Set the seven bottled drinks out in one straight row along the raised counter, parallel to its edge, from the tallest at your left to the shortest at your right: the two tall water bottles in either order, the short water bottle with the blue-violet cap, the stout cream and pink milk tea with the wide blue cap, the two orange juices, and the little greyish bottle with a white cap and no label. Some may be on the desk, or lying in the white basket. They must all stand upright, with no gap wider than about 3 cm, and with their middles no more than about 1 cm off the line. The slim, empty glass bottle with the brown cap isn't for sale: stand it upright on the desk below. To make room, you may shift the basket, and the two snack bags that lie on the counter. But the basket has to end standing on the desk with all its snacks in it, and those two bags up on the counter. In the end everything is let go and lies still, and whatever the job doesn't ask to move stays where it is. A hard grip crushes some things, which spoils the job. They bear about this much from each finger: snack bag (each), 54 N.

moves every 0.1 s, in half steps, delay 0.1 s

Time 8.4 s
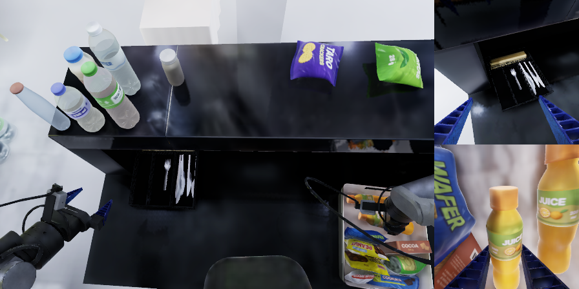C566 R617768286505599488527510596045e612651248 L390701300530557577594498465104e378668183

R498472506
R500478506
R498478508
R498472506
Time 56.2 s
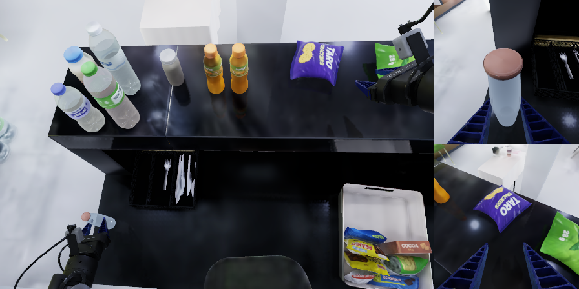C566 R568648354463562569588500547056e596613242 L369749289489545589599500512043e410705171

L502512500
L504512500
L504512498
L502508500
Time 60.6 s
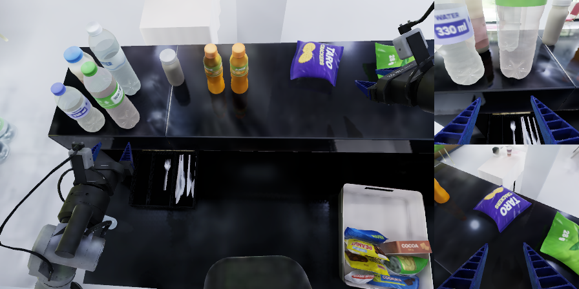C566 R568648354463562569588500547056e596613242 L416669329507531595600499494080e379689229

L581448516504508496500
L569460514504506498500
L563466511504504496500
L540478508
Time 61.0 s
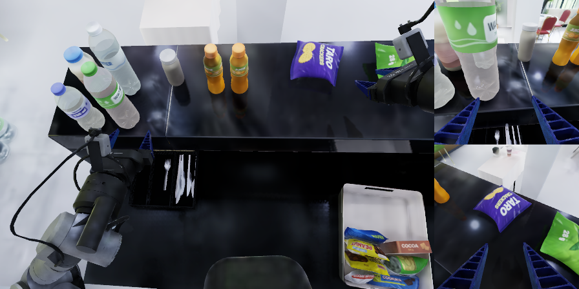C566 R568648354463562569588500547056e596613242 L431659332511528595599495490082e379680243

L539484518506502500500
L550482531510500499500
L552484529510500499500
L544492540510498501500
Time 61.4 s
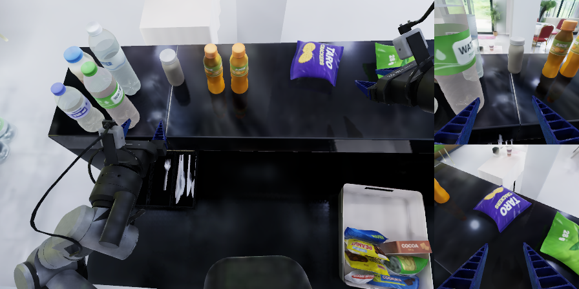C566 R568648354463562569588500547056e596613242 L440655337511521597599495490082e384677252

L539496556514496501500
L537502556512498501500
L524506531
L515506527504498502500
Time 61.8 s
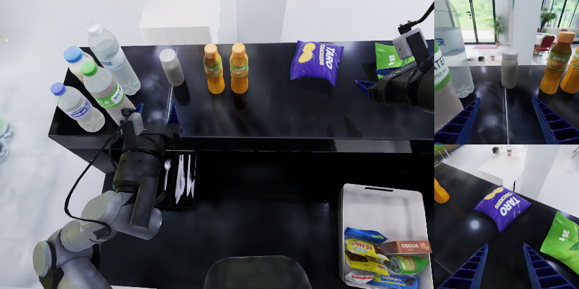C566 R568648354463562569588500547056e596613242 L446655347508513599600497492082e390679259

L510502533508496502500
L512508533
L511506527504498500500
L509502521
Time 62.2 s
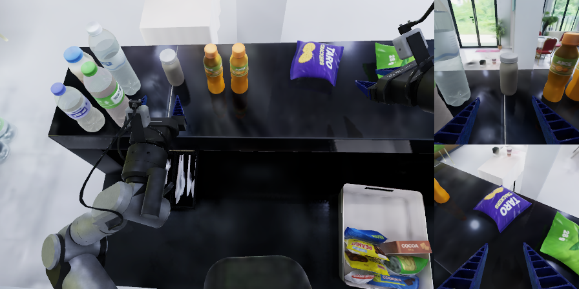C566 R568648354463562569588500547056e596613242 L447655353505508600600499495082e393681261

L509504517502500500500
L505500514
L507504510502500502500
L507502510
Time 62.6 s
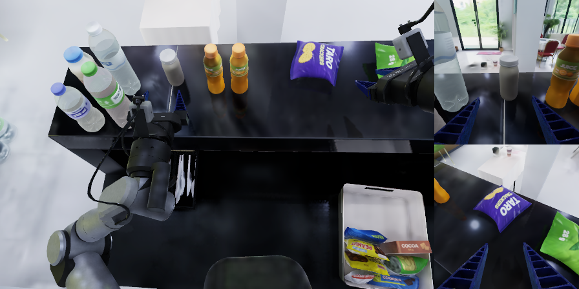C566 R568648354463562569588500547056e596613242 L447655356504507600600499496082e395682262

L507504510
L505502510502500500500
L506502508
L506502504
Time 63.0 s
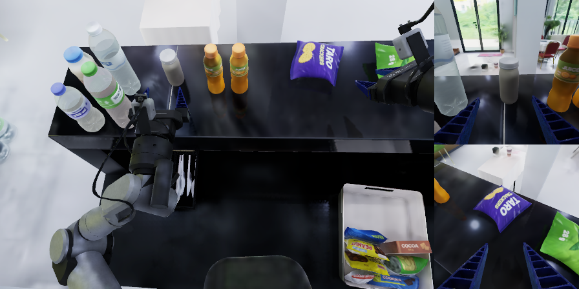C566 R568648354463562569588500547056e596613242 L448655358504506600600500496082e396683263

L504500502
L506500500
L506502500
L504502500
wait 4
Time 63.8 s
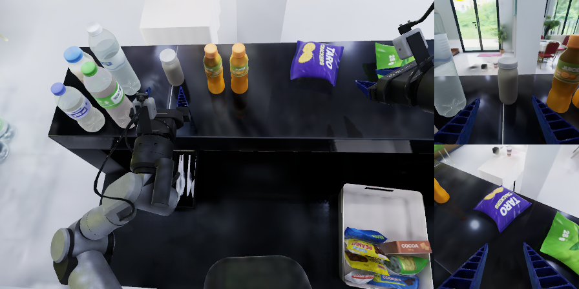C566 R568648354463562569588500547056e596613242 L448655358504506600600500496082e397683264

hold
L503502514
L506504530
L507504546502500500500
L507504558
L503506560
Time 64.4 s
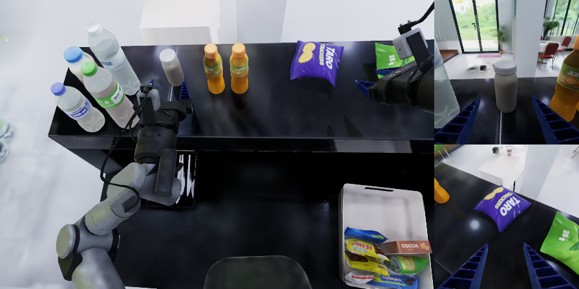C566 R568648354463562569588500547056e596613242 L450656367505505600600500495082e400683266

L501504556
L499502546
L500502538
L499500526500500500479
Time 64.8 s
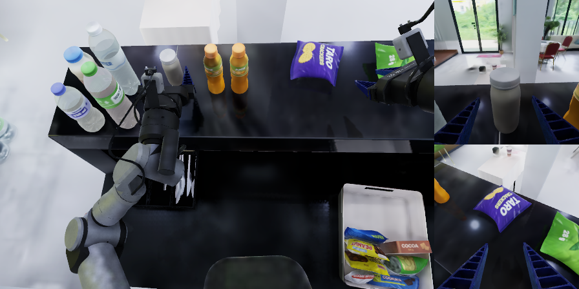C566 R568648354463562569588500547056e596613242 L451657377505505600600500495082e404683269

L499500516500500500479
L499500510500500500460
L502500506500500500468
L502498502500500500481
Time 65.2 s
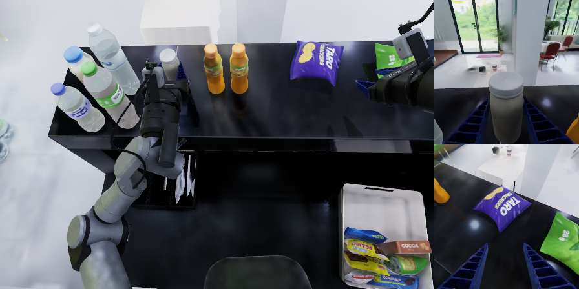C566 R568648354463562569588500547056e596613242 L450657380505505600600500495047e405682270

L500500500500500500485
L500490500500500500485
L500480500500500500485
L500462500
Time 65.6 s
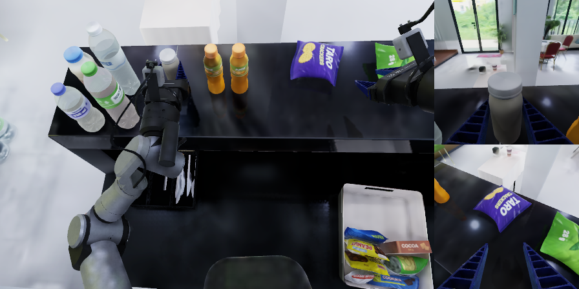C566 R568648354463562569588500547056e596613242 L451657380505506600600500495047e406681271

L498444500
L494456500
L494478500
L494494500
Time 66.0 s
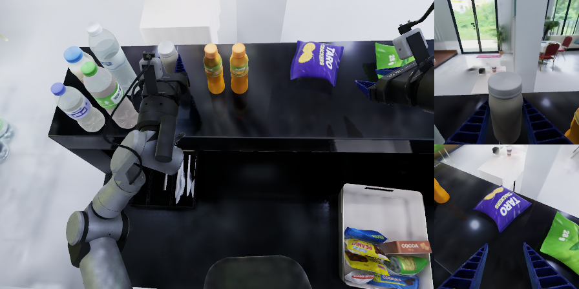C566 R568648354463562569588500547056e596613242 L451651380505506600600500495047e406678273

L496492500
L496492500
L496492498
L496494498
L498496500
hold
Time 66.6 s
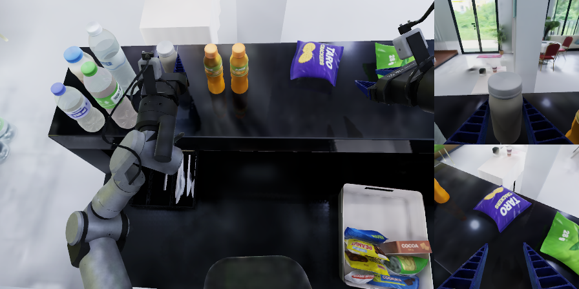C566 R568648354463562569588500547056e596613242 L451650380505505600600500495047e406678273

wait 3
L507492490
L515486479498502500490
L530472462498506500490
L537460452498508502490
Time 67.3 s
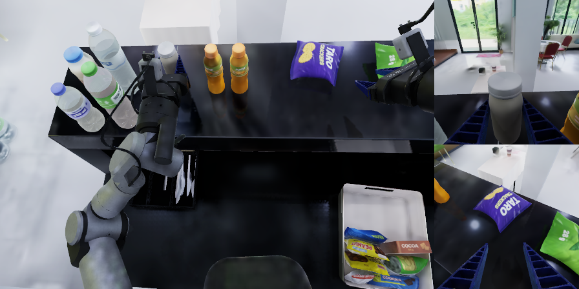C566 R568648354463562569588500547056e596613242 L453648376506507600600500494047e407676273

L543458450498506502490
L545462452498504500490
L549470455498506498490
L554474457
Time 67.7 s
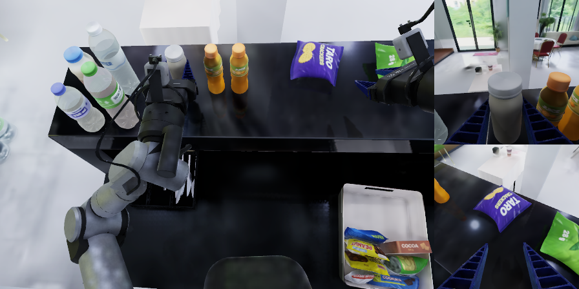C566 R568648354463562569588500547056e596613242 L461640366509509599600500491047e410672276

L560478457498502500490
L562480459
L564484465498502500490
L568494470498500500490
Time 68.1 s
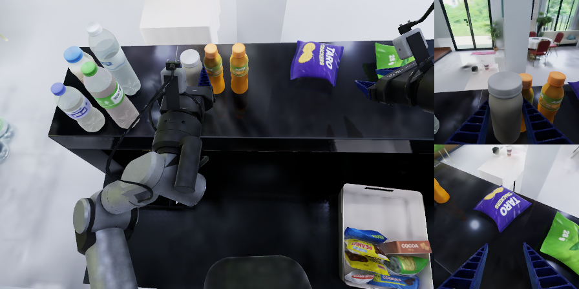C566 R568648354463562569588500547056e596613242 L472636358510511599600500490047e418667280

L570496474498498502490
L569502480
L573504484500498500490e555474511
L571510486e554474509
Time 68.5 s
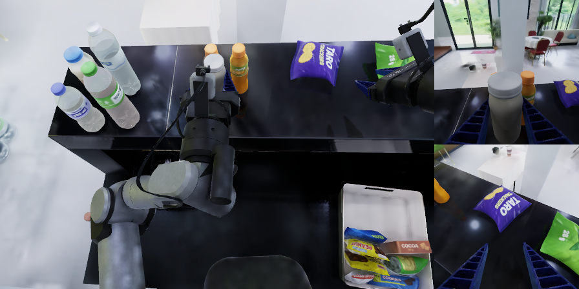C566 R568648354463562569588500547056e596613242 L487636353508512599600500492047e430663283

L570512494500496502490
L572518504
L566520506502498502490
L557524517
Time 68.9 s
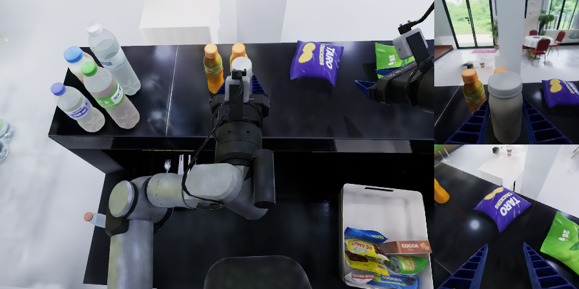C566 R568648354463562569588500547056e596613242 L500638353505510599600500494047e441661284

L556530529502498500490
L539524524
L528526532502498500490
L527530548506498500490e514500499
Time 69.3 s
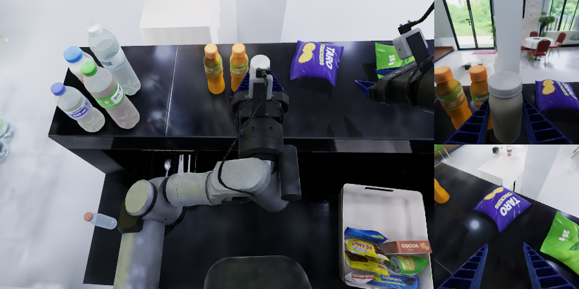C566 R568648354463562569588500547056e596613242 L509642359505508600600499496047e448662283

L526538543e512500499
L514532535502500502490
L510528529
L507532524502500500490
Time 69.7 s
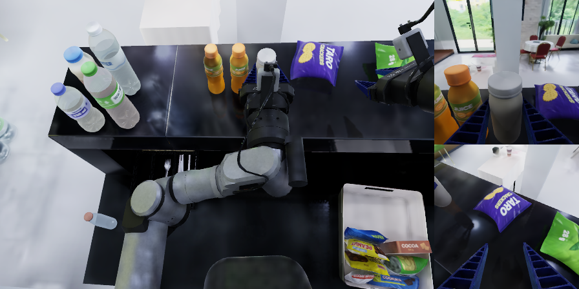C566 R568648354463562569588500547056e596613242 L512649368504506600600500495047e450663283

L507526518
L505526510
L504522504e498494500
L506520500e498490502
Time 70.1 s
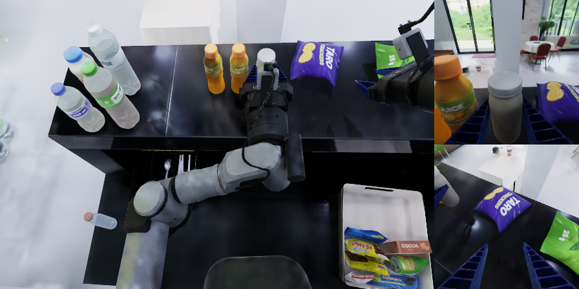C566 R568648354463562569588500547056e596613242 L513654370505506600600499495047e450664283

L500510502
L500510502
L500512502
L500514502
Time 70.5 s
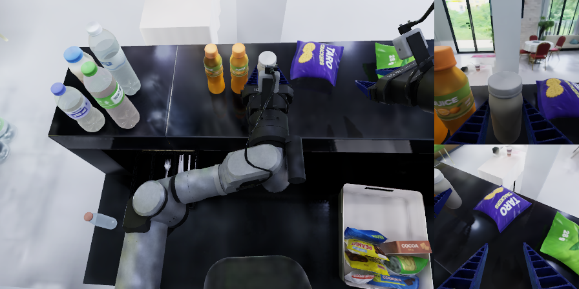C566 R568648354463562569588500547056e596613242 L513655371505505600600500495047e450664283

L500514502
L502510500
L502506500e500490500
L502504498e500490500
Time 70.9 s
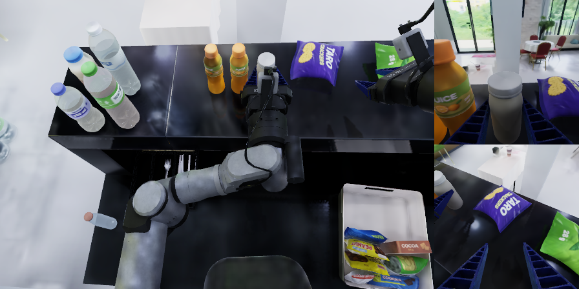C566 R568648354463562569588500547056e596613242 L514657371505506600600499495047e449664283

hold
hold
hold
L500502500502500500514
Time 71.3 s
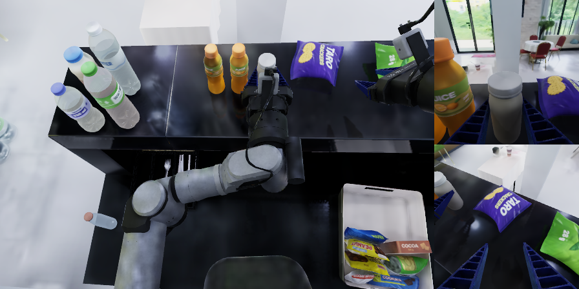C566 R568648354463562569588500547056e596613242 L514657371505505600600500495047e449664283

L500500500502500500510
L500502500500500500507
L500504500
hold
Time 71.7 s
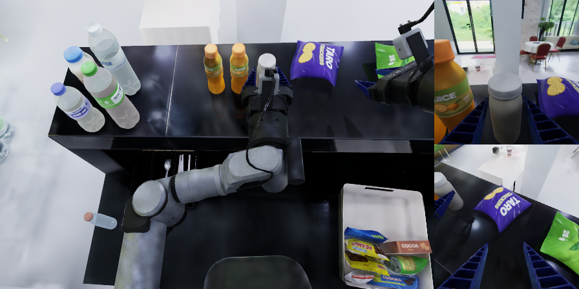C566 R568648354463562569588500547056e596613242 L514657371505504600600500495056e449664283

hold
L499498482
L498496466
L493490452498502500500
L485484443496504500500
L471474448494508498500
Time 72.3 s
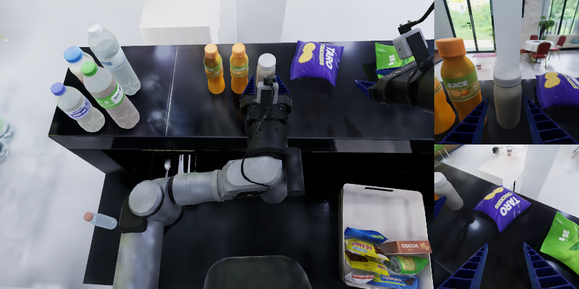C566 R568648354463562569588500547056e596613242 L511655362505506600600500495056e444663283

L456472458490512497500
L458474470492510498500
L457474474494510498500
L447476473490512499500
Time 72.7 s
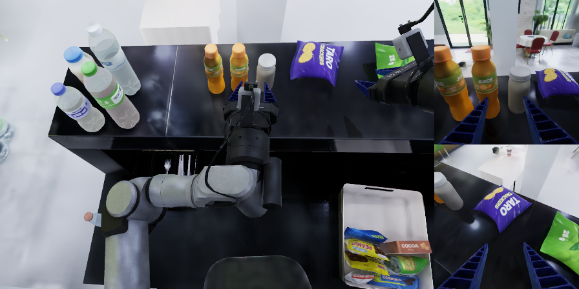C566 R568648354463562569588500547056e596613242 L503651354513513598599499487056e433661283

L439470473490510499500
L465478482496506498500
L463484482498504498507
L449486475494506500507e437482483
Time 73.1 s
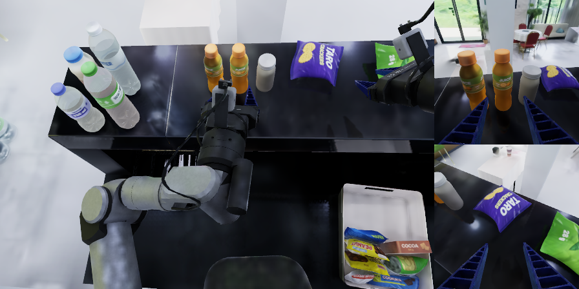C566 R568648354463562569588500547056e596613242 L493647350519519596598497481059e422659281

L435476472494506500500e427478476
L463482482
L463486484500502498505
L447490475498504500505
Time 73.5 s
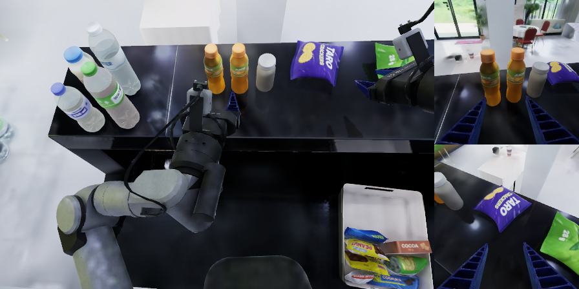C566 R568648354463562569588500547056e596613242 L483644345522522595598497479064e410656277

L435482472498502500500
L463488482e457482474
L461490484500500500505e456480470
L445492477498500502505
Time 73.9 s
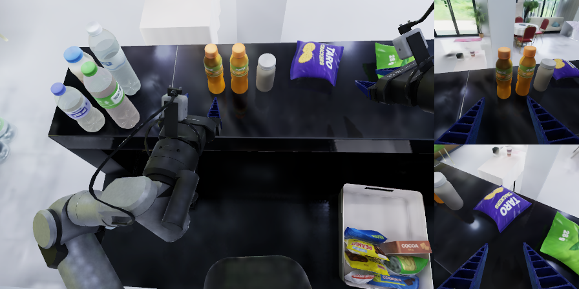C566 R568648354463562569588500547056e596613242 L472642341523524594597496478068e400654271

L433486476
L461490486498500500500
L459492488498498500505
L441492483498496500505
